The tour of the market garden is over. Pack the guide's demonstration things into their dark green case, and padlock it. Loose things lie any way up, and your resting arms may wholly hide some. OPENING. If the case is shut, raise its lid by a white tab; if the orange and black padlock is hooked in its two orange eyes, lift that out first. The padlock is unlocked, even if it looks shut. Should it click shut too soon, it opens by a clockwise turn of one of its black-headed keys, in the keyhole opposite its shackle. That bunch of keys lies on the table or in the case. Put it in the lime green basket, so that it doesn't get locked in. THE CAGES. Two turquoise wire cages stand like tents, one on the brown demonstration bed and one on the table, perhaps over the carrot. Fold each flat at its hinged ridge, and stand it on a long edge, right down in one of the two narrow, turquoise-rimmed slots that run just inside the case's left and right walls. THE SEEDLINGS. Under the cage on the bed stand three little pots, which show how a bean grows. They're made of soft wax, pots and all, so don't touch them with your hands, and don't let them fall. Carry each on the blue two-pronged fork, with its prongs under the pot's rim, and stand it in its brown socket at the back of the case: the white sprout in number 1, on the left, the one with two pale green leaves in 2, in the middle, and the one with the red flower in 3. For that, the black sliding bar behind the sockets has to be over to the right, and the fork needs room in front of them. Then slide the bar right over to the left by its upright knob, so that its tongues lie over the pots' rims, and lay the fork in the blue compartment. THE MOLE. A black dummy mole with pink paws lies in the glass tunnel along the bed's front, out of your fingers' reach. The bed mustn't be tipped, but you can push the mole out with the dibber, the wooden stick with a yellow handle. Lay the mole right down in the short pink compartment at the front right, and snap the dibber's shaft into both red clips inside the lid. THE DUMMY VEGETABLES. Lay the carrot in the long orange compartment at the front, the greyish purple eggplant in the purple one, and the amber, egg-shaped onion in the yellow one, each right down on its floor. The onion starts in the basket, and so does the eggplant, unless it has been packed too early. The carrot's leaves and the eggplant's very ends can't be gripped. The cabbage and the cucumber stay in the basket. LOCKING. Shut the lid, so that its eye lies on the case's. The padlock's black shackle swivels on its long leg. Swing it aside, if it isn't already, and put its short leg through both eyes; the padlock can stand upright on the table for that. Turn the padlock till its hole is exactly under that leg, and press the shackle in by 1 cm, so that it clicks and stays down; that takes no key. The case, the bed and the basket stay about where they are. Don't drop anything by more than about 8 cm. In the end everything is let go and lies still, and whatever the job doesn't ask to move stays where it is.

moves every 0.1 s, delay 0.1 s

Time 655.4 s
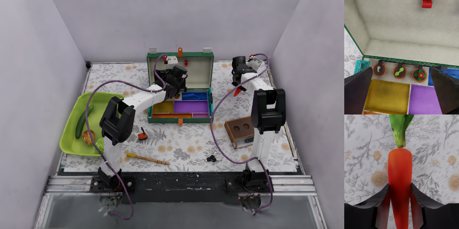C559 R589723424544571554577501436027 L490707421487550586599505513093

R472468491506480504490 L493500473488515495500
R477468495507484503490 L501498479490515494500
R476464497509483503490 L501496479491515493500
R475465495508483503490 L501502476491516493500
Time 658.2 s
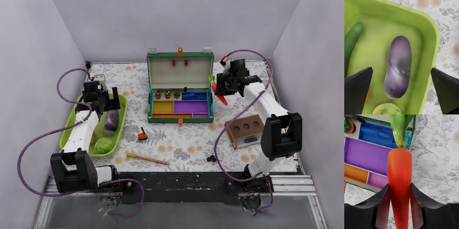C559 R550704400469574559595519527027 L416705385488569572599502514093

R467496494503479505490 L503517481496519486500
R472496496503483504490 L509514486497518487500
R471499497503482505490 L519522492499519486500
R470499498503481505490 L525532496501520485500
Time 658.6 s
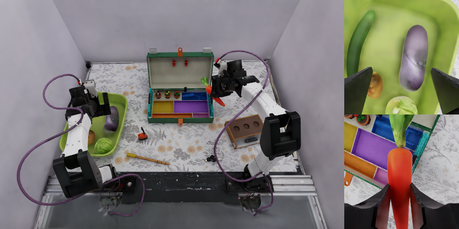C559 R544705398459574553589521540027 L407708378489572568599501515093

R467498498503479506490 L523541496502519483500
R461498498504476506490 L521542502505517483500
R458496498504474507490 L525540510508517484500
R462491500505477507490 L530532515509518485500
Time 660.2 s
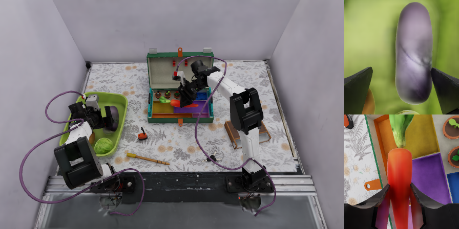C559 R503720394426567493520532593027 L409728376509571570599486501093

R481490486499485508490 L510496501501503496500
R485492488499489508490 L506497501501502497500
R486495491499491507490 L503497502
R487497493499493507490 L500497502
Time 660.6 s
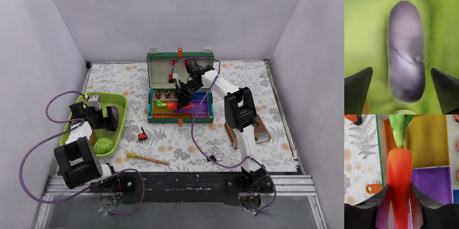C559 R500722392426566484509533594027 L412728376515570569598482497093

R487498494499494507490 L498497502
R487497494499494507490 L498497502
R487497495500494507490 L498497502
R487498495500494507490 L498497502
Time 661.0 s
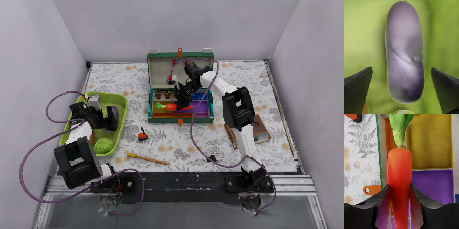C559 R499724391427566481506534594027 L412728376515570569598482497093

R487495496500495507490 L498497502
R488491496500496507490 L498497502
R488488497500496508490 L498497502
R488488497500496508490 L498497502
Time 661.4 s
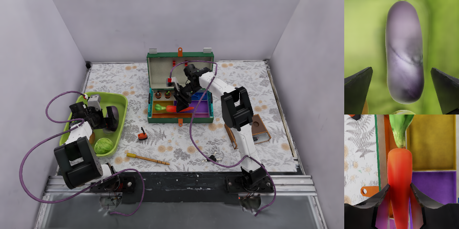C559 R499727391428566480505534594027 L412728376515570569598482497093

R488487497500496508490 L498497502
R489488497500497507490 L498498501
R490489497500497506490
R493492498500498505490
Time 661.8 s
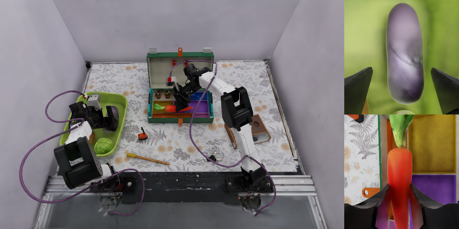C559 R498725390426563478502534594027 L412728376515570570598482497093

R495494499501499503490
R498497500
hold
hold
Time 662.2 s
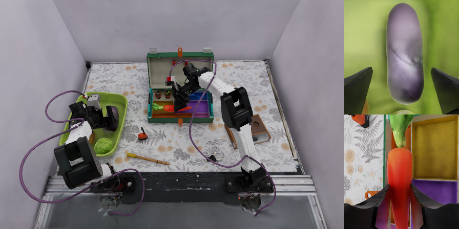C559 R496724390424561477499534594027 L412728376515570570598482497093

hold
hold
R502500499
R502500499
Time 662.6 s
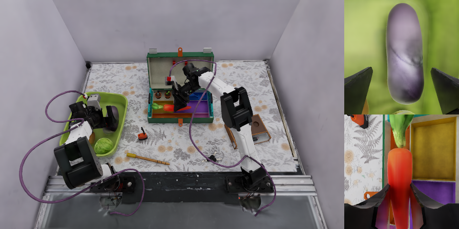C559 R496724390424561478499533594027 L412728376515570570598482497093

R502500499
R502500499
R502500499
hold
R501498500
R501498500
R501498500
R501502497500500500490
R501507494
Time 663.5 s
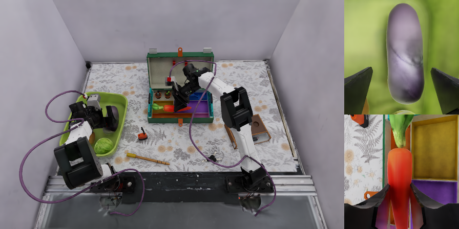C559 R496725390424561477499534594027 L412727376515570570598482497093

R501510493
R499509495
R497504499503499502490
R496501502504499503490
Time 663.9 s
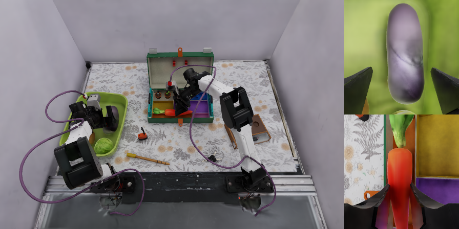C559 R497730386425561475500537593027 L412727376515570570598482497093

R496501502504499502490
R497503501503500502490
R497504499503500502490
R497504499503500502490
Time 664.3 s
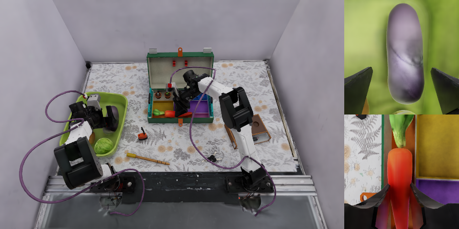C559 R497732386425561475499536593027 L412727376515570570598482497093

R497502500503500502490
R496501502503500502490
R496498503503500502490
R497497503
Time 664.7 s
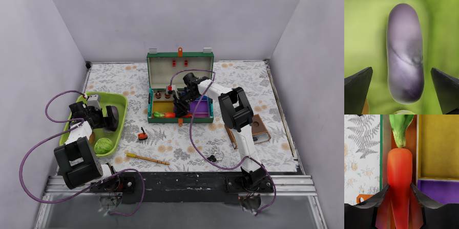C559 R497735385424561476499536593027 L412727376515570570598482497093

R497496503
R498495502
R498495502
R498495501
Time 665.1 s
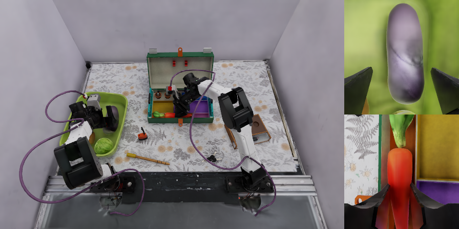C559 R497735385424561476499535594027 L412727376515570570598482497093

R498495501
R499496501
R499498501
hold
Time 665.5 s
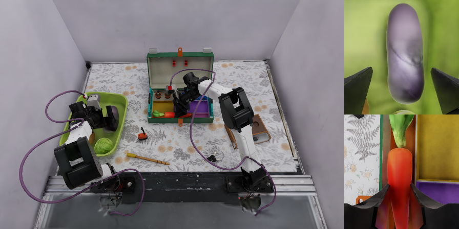C559 R496734385424560477499534594027 L412727376515570570598482497093

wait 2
R500501500499500500514 L501502501496499496500
R500501500499500500509 L502503501491498492500
R500501500500500500508 L503504501489497489500
L504505501488497487500
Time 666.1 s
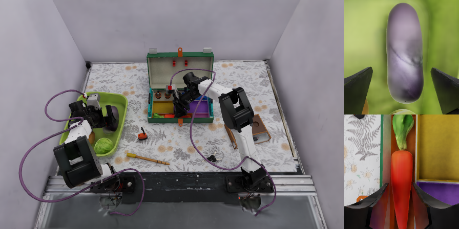C559 R496734385424560477499534594034 L411727377516572568598480498093

L505507497490498489500
L506506496493499491500
L507510503495499492500
L509515510496500493500
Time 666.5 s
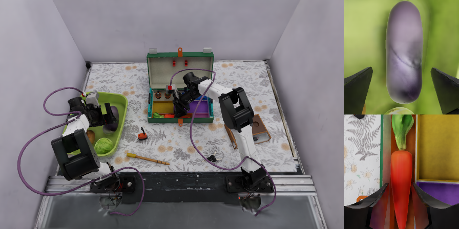C559 R496734385424560477499534594034 L412728377519576562597474503093

R500492503500500500514 L508514511497500494500
R500482506500500500514 L506508511499500495500
R500472510500500500520 L504500510501501497500
R501465512500500500518 L503498510502501498500
